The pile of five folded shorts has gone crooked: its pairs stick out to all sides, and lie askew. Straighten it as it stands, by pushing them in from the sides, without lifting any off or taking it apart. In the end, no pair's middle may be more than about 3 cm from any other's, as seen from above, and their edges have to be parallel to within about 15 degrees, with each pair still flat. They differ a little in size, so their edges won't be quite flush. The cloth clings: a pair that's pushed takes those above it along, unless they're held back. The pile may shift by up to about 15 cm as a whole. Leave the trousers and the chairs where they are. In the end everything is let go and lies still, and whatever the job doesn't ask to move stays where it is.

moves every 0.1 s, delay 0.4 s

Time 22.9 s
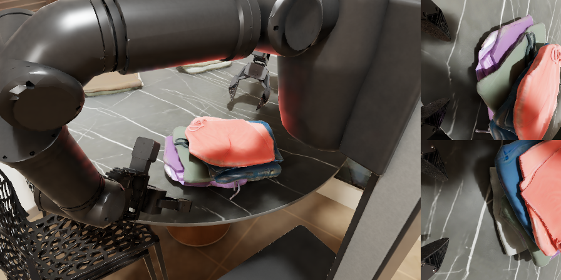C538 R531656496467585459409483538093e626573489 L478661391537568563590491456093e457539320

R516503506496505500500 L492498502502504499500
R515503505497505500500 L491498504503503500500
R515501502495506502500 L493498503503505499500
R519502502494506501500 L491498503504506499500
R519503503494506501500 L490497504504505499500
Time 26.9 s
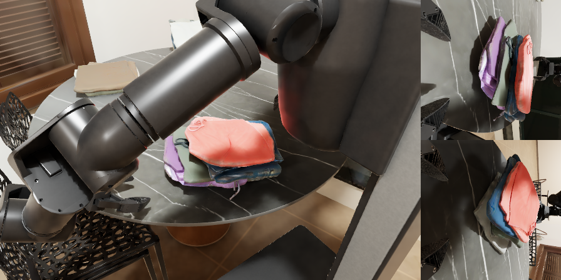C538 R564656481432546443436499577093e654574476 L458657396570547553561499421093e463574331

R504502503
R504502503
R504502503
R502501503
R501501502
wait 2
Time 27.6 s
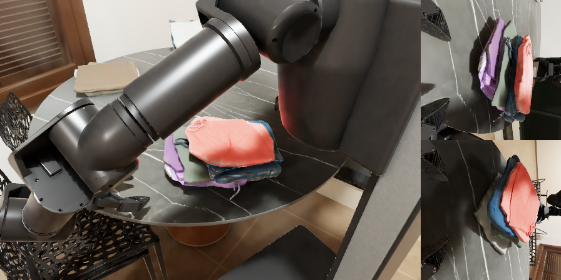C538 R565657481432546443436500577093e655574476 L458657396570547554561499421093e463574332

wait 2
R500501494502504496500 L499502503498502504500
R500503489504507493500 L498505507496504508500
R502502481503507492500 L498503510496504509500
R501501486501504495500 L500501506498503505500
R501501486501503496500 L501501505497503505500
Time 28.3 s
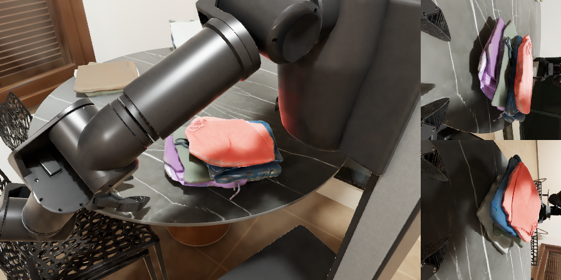C538 R565657482432548445437500578093e655573476 L458657397570548553560499420093e462574332

R500504487502506493500 L500505505495503508500
R501503481502506492500 L500502509496504509500
R500501485502504495500 L501501506497503506500
R500501485501504495500 L502501506497503506500
R500503485502506492500 L501504505496503508500
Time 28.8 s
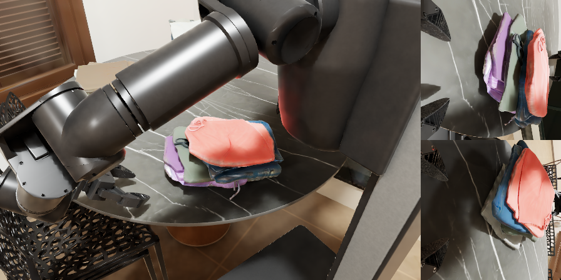C538 R565659478432559456447503585093e663563475 L458660400566561545555502417093e459567330

R498502481502506492500 L502502508497504508500
R497500483501504495500 L502502507497503506500
R498501484501504495500 L502502507497503506500
R499503485502505493500 L501503506496503507500
R497502481501505493500 L502502508496503508500
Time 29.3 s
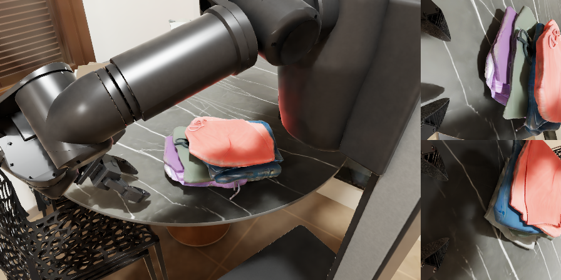C538 R565661471437570467457505590093e667557475 L457661403558573536550503413093e457560329

R496501483501505493500 L503502508497503508500
R496499488501503497500 L503500505499502504500
R494498488501502498500 L502499504498502504500
R497502487502504494500 L500501504497503506500
R494500483501504494500 L504499507497503506500
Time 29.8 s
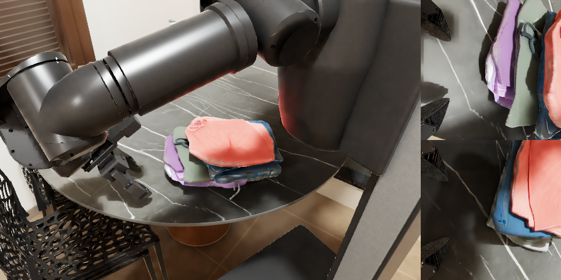C538 R565663465444579475467506594093e668556475 L458664406550582528545503411093e456557329

R493498483501504495500 L503500507497503506500
R494499488502503496500 L503499506498503505500
R493499487502502496500 L503500506498502505500
R493500487502503495500 L504502505497502505500
R491499484501503495500 L506503506497503505500
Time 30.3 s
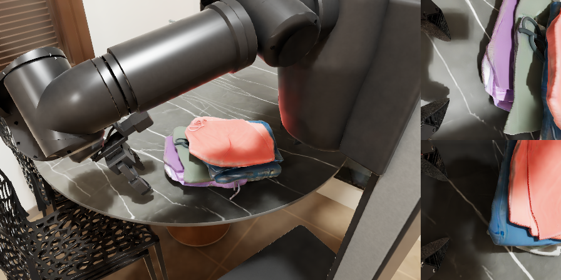C538 R564664459451585482475506597093e665559475 L459664408542588521540503408093e455556329

R492499484502503495500 L506504505497503506500
R492499485502503495500 L506503505497503506500
R492501485502502495500 L506503505497502505500
R492503486502502496500 L506504505498502504500
R493505485501503496500 L506504504498503504500
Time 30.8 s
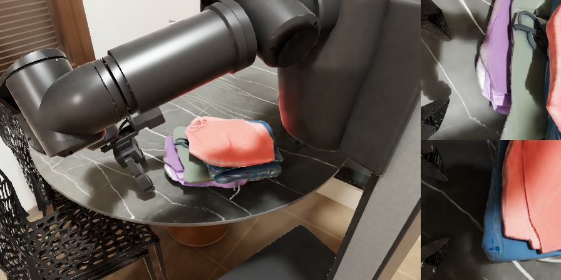C538 R563665453460591488481504598093e659568476 L459665410533593515536502407093e455557330

R494506486501503495500 L506504504497502505500
R493506486502503495500 L506504505497502505500
R493505487502503495500 L507504504498502504500
R491503491 L508503507
R488501498e485499510 L511501509
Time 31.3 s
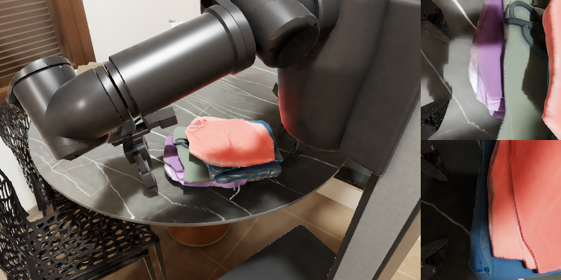C538 R560667446468595494486501599093e650581473 L461667412523597509531501405093e455560332

R488501502e486493516 L511501511
R490502505 L510501510
R489501502 L511501511
R488500501 L511501511
R487500502e486496510 L512501511
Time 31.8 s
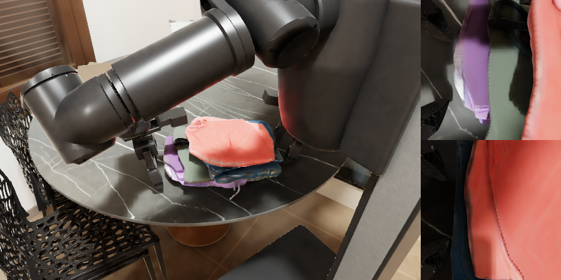C538 R555668442473596497490500599093e640589471 L464668416519598506530500405093e456564335

R488500502e487493512 L510501510
R487499504500499502500 L510500513
R485499503500500504500 L512499517501502498500
R485498504500501504500 L513498518501502498500
R485498504499500504500e496495507 L514499518
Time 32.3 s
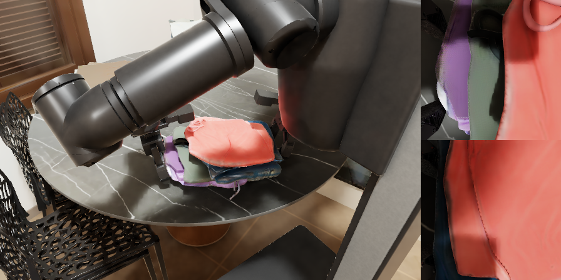C538 R550669444473596497490500599093e634589474 L467669420518598505530499405093e457569339

R482497505499500505500e495494508 L514499518e506514511
R485498507500501504500 L514500516
R487497505501503503500 L513500516501503498500
R488495503501505503500 L511500517501505498500
R488495502500505502500 L511499517501505498500
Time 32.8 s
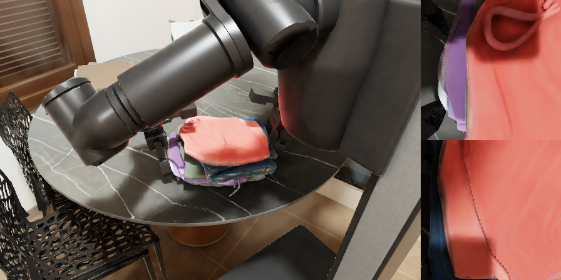C538 R544669445469595496489501599093e631587477 L469669426517598504530499404093e457572344

R489496502500505502500 L510500516501504499500
R490496503501505502500 L510500517501504499500
R490496502500505502500 L510500515501504499500
R491496502500504503500 L511499516501507499500
R492496502500504504500 L512500516501510499500
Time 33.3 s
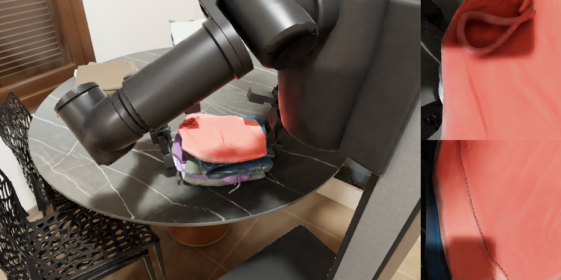C538 R543670446468595498494501600093e631587477 L471669432518598503525499403093e459576349

R492496502500504504500 L512500518501511499500
R492496502501503503500 L511500515500510499500
R493495503501503503500 L511499515501509500500
R492495502500504503500 L511499517501510500500
R492495503500504504500 L512499518501511500500
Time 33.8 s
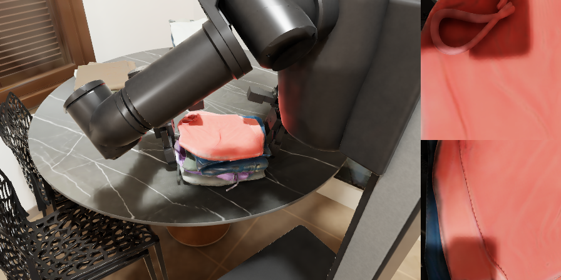C538 R542670447467594500500501600093e632588476 L473669439518598502513499401093e459578355

R491495503501504504500 L511500516501510499500
R491493499501505502500 L511500509500506498500
R489490496500506501500 L511500503500502497500
R487489493499506501500 L511500501500501497500
R485488492499505502500 L511500501500501496500
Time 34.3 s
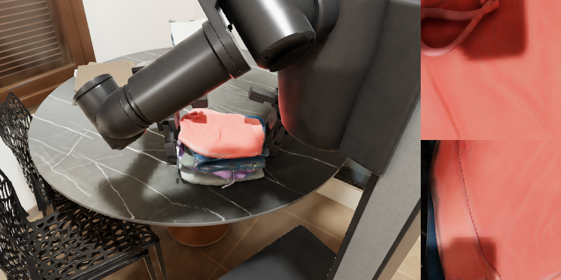C538 R541670447465594501505501600093e634589474 L475669445516599499496499400093e460579363

R484488491499504503500 L512501500500501496500
R485489491499504503500 L513501499500501496500
R489491489498504502500 L513500499500502496500
R489491489498504502500 L513501499499502496500
R488490491498503502500 L513501499499501497500
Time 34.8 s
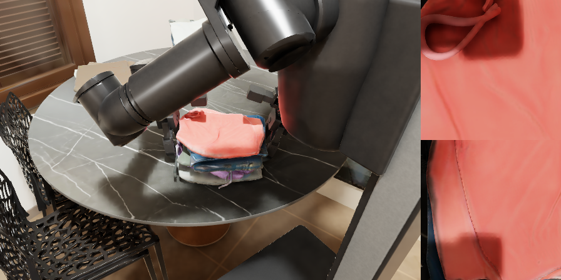C538 R541668445467594505513499599093e632591472 L474669447517599499494500400093e460579365

R488490492498503502500 L514501500500501497500
R488491494499503502500 L514501500500502496500
R487491494499503503500 L515501499500502496500
R487491494498503503500 L515501499499501496500
R487490494498503503500 L515501499499501496500
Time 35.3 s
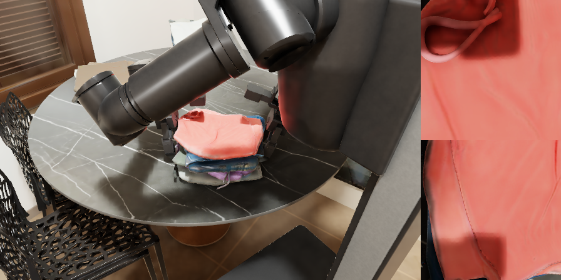C538 R540666442469595507518499598093e630594470 L474669447518598499494500400093e460579365

R487490494499503503500 L515501499499502496500
R486490495499503503500 L516500499500502496500
R486490495499503503500 L516500499500502497500
R486490495499503503500 L517501499500502496500
R486490495499503503500e493500502 L518501499499502496500
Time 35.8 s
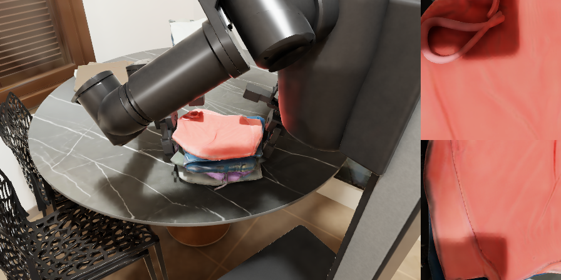C538 R539665440470595507521499598093e629595469 L474669447519598499495500400093e460579365

R486490495499503503500e493499503 L518502498499502496500
R486489497499503503500 L519502498499502496500
R486489497499503503500 L519502499499502495500
R486490498500502504500 L519502499499502495500
R486491499500502504500 L519501499500502496500
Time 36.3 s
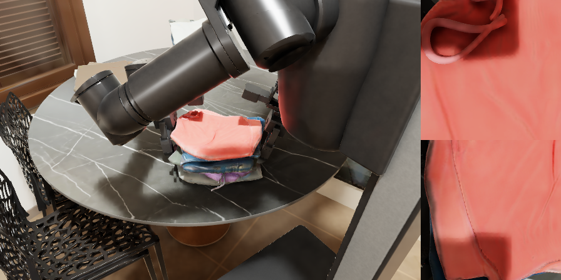C538 R539664438471595508524500597093e628596468 L473668447519598499495500400093e460579365

R486491499499502504500 L519501499500502496500
R487491499499502504500 L520501499500503496500
R487491500499502503500 L520502498499503496500
R487491500500501503500 L520502498499502496500
R486491501500501504500 L519502498499502496500
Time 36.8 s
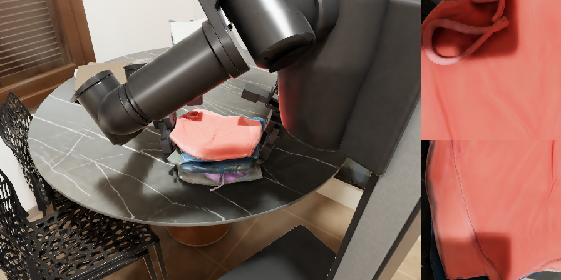C538 R539664437471595508526500597093e627596468 L473668447519598499495500400093e460579365

R487491501500501504500 L519502498499503496500
R487491501500501504500 L520502498499503496500
R487491501500501504500 L520502498499502496500
R487491501500501504500 L520502498499502496500
R487491501500502504500 L520502498500503496500
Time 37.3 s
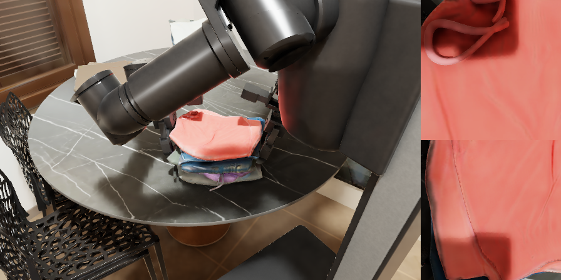C538 R538664437472596508526500597093e627596468 L473668447519598499495500400093e460578365

R487491501500502503500 L520502498500503496500
R487491501499501503500 L520502498499502496500
R487492501499501504500 L520502498499502496500
R487492501500501504500 L520502498499503496500
R488491502500502504500 L520502498499503496500
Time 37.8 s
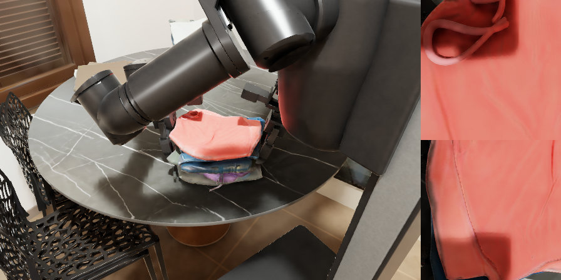C538 R538664437471595508526500597093e627596468 L473668447519598499495500400093e460578365

R500500500500500500500 L500500500500500500500
hold
L502500500
R498498500 L503500500
R498498500 L503500500
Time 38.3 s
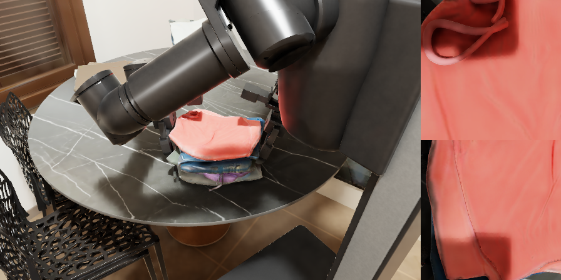C538 R538664437471595508526500597093e627596468 L473668447519598499495500400093e460578365

R498499500 L503500500
R498499500 L503500500
L503500500
L503500500
L502500500
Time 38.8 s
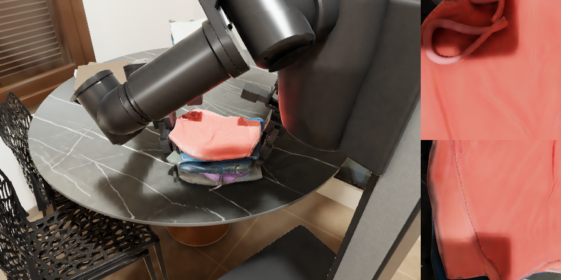C538 R538664437472596507526500597093e627596468 L473668447519598499495500400093e460578365

L502500500
L502500500
L502500500
R497499499500499499500 L502501497500501501500
R496500498499498497500 L503501495500501503500
